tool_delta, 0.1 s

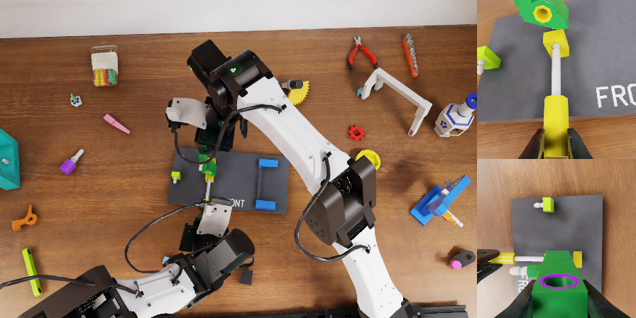R -62 754 326, -34 93 -12, 10 16 98, 28. L -67 870 207, -9 61 79, 96 26 -9, 16. Camera 906, 1 93 36, 100 -1 0

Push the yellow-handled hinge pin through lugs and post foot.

R495507504500500500486 L500500500500500500485
